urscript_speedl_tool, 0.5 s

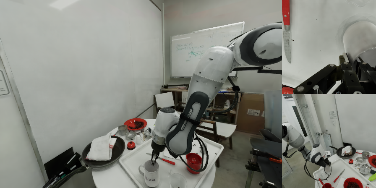R 38 545 527, -23 97 9, -36 0 -93, 7. Camera 649, -1 25 97, 100 6 0

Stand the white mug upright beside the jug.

speedl(in_tool([0.038, 0.032, 0.009, -0.01, 0.00, -0.06]), a=5)
rq_move(254)
